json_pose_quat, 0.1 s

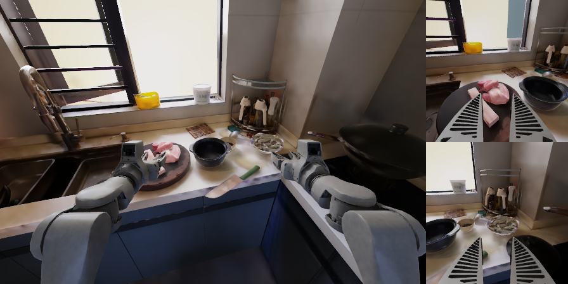R 572 -240 178, 94 0 -34, 0 -100 0, 59. L 570 244 177, 94 1 -35, 1 -100 0, 60. Base. Camera 49 24 582, 83 0 -55, 0 -100 0
{"right": {"position": [0.572, -0.240, 0.178], "rotation": [0.001, 0.820, 0.000, 0.573], "gripper": 0.059}, "left": {"position": [0.570, 0.244, 0.177], "rotation": [0.003, -0.820, -0.001, -0.572], "gripper": 0.060}, "base": [0.000, 0.000, 0.000]}

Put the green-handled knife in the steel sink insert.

{"right": {"position": [0.571, -0.240, 0.178], "rotation": [0.001, 0.820, 0.000, 0.572]}, "left": {"rotation": [0.003, -0.820, -0.002, -0.572]}, "base": [0.009, 0.002, -0.008]}
